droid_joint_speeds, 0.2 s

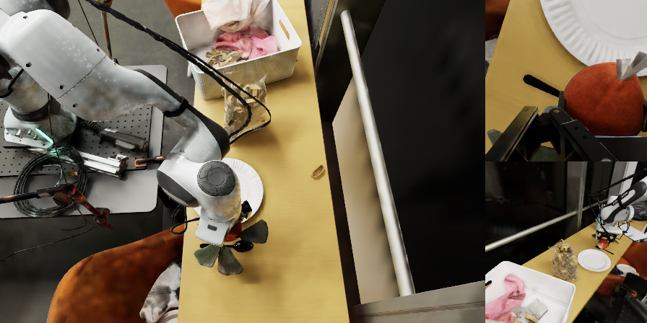R joints -35 40 4 -100 -1 140 33, 571 -342 75, 1 2 -100, 90 44 2, 64. Camera 618 -590 956, 0 46 -89, 100 0 0

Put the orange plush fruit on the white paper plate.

[0.16, -0.14, 0.03, -0.26, -0.02, 0.12, 0.21, 0.73]
